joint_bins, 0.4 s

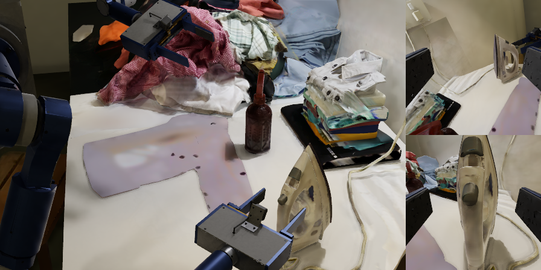R joints -112 87 129 -104 108 63 -89, 467 -388 158, 90 43 0, 43 -90 -7, 83. L joints -20 59 39 -103 84 23 -163, 479 -1 345, 41 -90 -13, -86 -34 -38, 86. Camera -62 -1105 842, 39 77 -51, 89 -45 0

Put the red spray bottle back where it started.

120 125 137 116 134 131 137 254 128 128 128 128 128 128 128 255
